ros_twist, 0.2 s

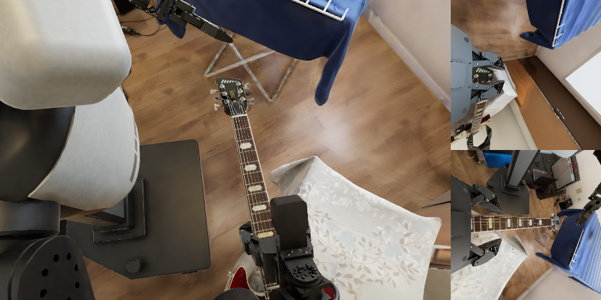R 339 -176 88, 1 51 -86, 100 1 2, 74. L 318 322 40, 83 -45 -32, -7 -66 75, 27. Camera 241 -220 749, 4 30 -95, 99 -13 0

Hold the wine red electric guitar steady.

right_twist: {linear: {x: 0.002, y: 0.009, z: -0.005}, angular: {x: -0.01, y: 0.00, z: 0.06}}
right_gripper: {position: 0.074}
left_twist: {linear: {x: 0.006, y: -0.004, z: -0.001}, angular: {x: -0.02, y: -0.02, z: 0.01}}
left_gripper: {position: 0.026}
